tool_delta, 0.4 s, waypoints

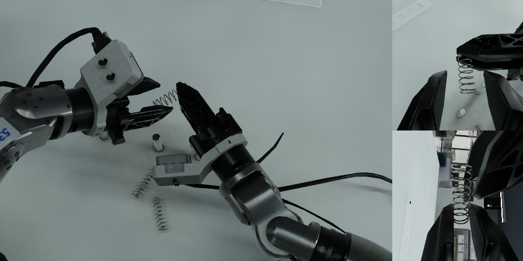R -17 541 235, -54 3 84, -6 -100 0, 14. L -48 530 223, 76 54 35, 46 -7 -88, 35. Camera 705, 0 95 32, 100 0 0

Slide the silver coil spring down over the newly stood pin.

R498505501499502591486 L518503499495482508501
